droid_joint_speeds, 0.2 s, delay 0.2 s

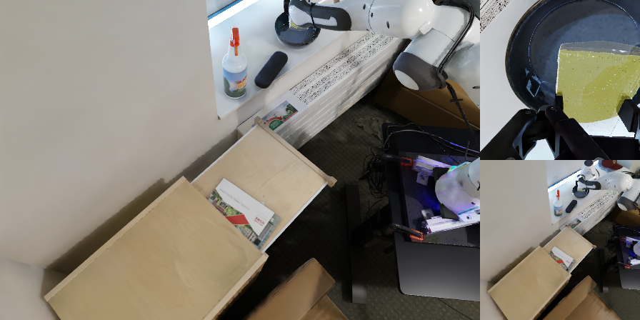R joints -26 62 -35 -67 22 138 29, 527 -650 155, 3 -37 -93, 100 8 0, 59. Camera 666 414 1050, 3 -43 -90, -100 -9 1

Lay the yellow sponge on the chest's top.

[0.20, -0.26, 0.01, -0.46, 0.01, 0.23, -0.15, 0.78]
